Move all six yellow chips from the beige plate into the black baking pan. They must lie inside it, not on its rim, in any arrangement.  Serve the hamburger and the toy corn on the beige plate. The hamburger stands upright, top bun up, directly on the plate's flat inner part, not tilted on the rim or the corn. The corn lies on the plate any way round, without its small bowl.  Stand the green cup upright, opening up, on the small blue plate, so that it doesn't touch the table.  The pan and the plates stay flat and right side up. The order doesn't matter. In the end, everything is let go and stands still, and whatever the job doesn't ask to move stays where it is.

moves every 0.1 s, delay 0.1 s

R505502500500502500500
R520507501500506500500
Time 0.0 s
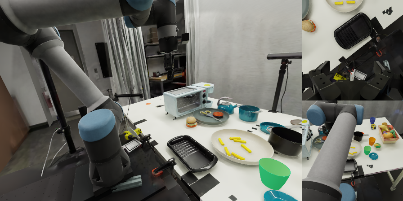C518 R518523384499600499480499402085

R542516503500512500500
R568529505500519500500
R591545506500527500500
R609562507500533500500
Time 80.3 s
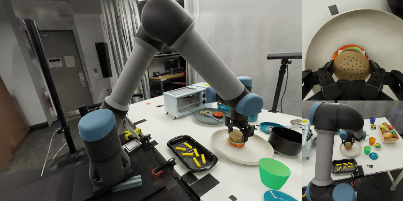C518 R597610388500600500532500405065

R499501500500500500520
R499495500500500500517
R500488500
R500482500
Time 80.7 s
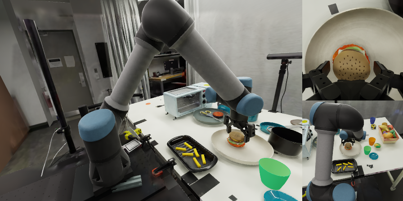C518 R597610388500600500532500405085

R500477500
R501474500
R502473497
R502473495
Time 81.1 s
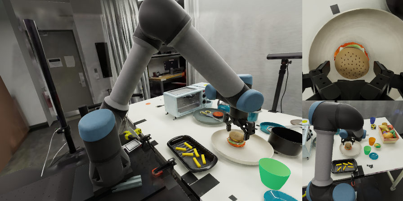C518 R596606388499600500532500405085

R502478495
R502484496
R502489497
R502492499
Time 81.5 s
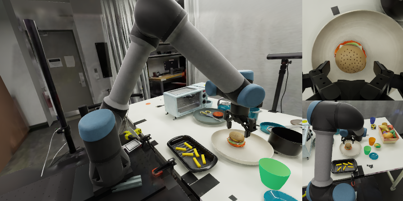C518 R596602387499600500532500405085

R502493499
R502494500
R502495500
R502497500
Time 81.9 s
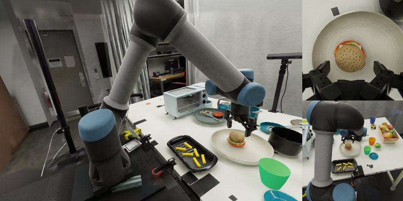C518 R597601387500600500532500405085

R501498500
hold
hold
hold
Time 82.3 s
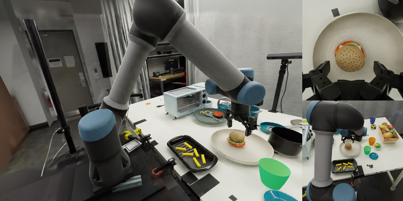C518 R597600387500600500532500405085

R502500484
R502498444
R500496394
R491495352
R489496373
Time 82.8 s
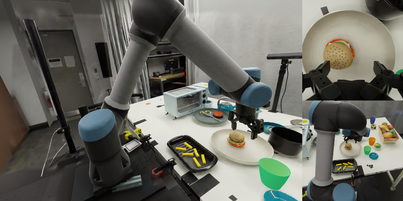C518 R598599371500600500532500405085

R480496371
R478497395
R482499425
R486500453
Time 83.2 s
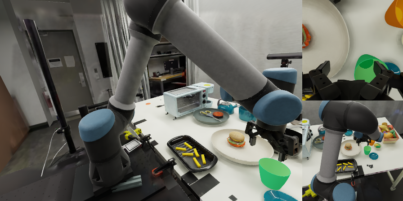C518 R595598341500600500532500405085

R491501475
R495501489
R496502495
R497502499
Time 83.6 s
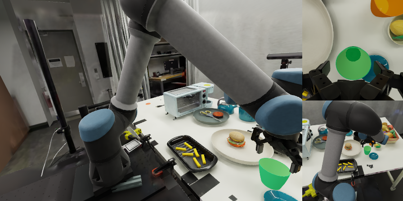C518 R594598335500600500532500405085

R498502500
R498502501
hold
hold
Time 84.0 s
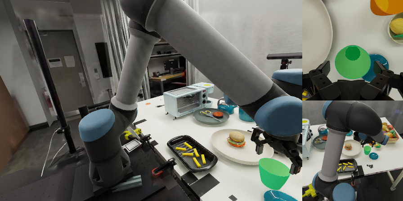C518 R593598335500600500532500405085

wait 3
R500502499
R500504497
R500507497
R500509498
R500513498
R499516499
R499516499
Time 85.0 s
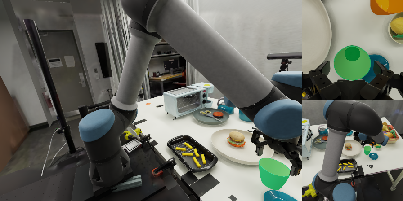C518 R593600334500600500532500405085

R499517499
R499516499
R499515499
R499513499
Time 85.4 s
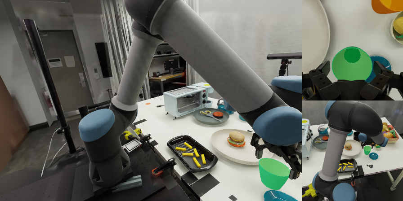C518 R593604334500600500532500405085

R499511499
R499508499
R499506499
R499504499500500501460
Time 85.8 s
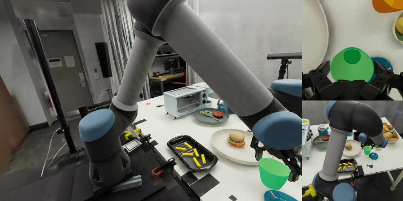C518 R593605334500600500532500405085

R499502499500500501460
R499500499500500501460
R499498499
R500492498500500500460
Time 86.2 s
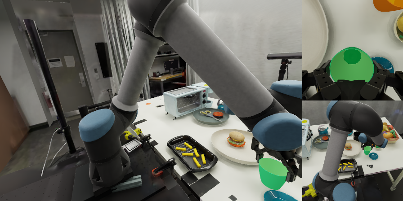C518 R593606334500600500532500405074

R500486497500500500460
R500480496500500500460
R501478496
R501481497
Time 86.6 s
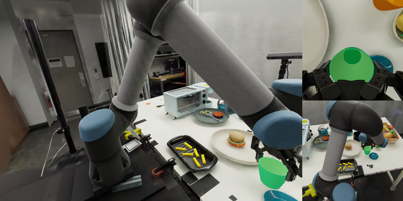C518 R592604334499600500532501405074

R502486498
R502490498
R503492499
R503494499
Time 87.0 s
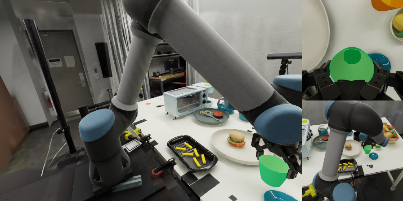C518 R592602333499600501532501405074

R503494499
R503495499
R502496499
R501498499
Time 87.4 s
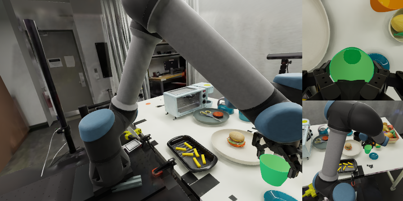C518 R592600333499600500532501405074

hold
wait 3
R496501489500498500490
R489501465500494500490
R480501443500490500490
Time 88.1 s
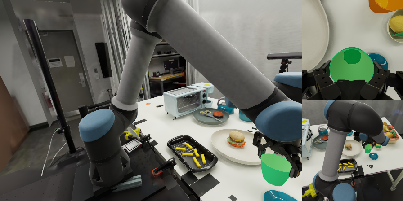C518 R592600331500600500533500406074

R477501437500489500490
R480501450500491500490
R486501467500494500490
R491501483500497500490
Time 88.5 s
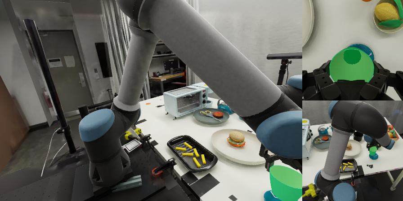C518 R588600318500600500540500409074

R495501492
R497501497
R498501499
R498501500
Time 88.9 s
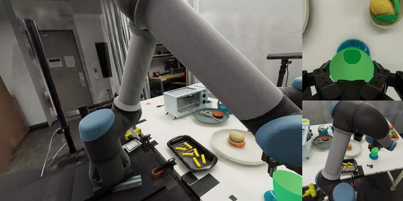C518 R587600315500600500542500409074

hold
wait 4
R500503498
R499505496
R499505496
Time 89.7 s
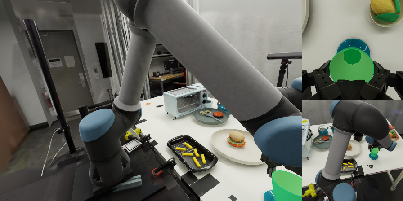C518 R587600315500600500541500409074

R498508497
R499511498
R499510499
R499510499
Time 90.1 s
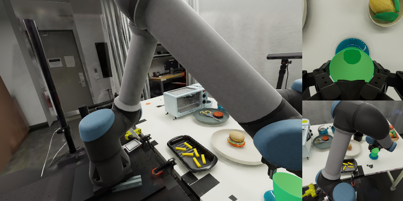C518 R587601315500600500541500409074

R499509499
R499507500
R499505500
R499504500500500501514
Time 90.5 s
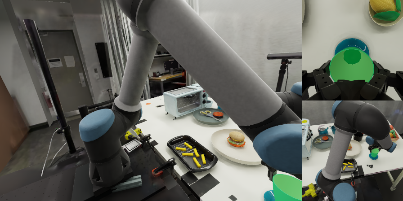C518 R587603314500600500541500409074

R499504500500500501511
R499504500500500501511
R499503500500500500511
R500496500500500500510
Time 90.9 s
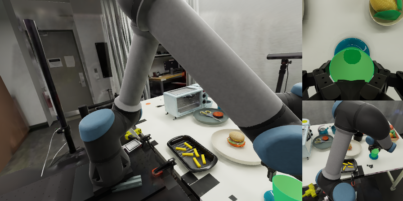C518 R587603314500600500541500409085

R500489500
R500483500
R500477500
R501480500
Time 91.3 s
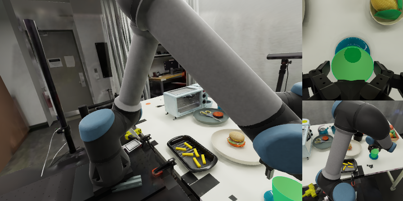C518 R586602315499600500541500409085

R502484499
R502488499
R502492499
R502493499
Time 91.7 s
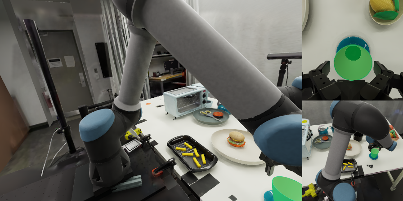C518 R586599315499600500541500409085

R503494499
R503495499
R502496499
R501498500
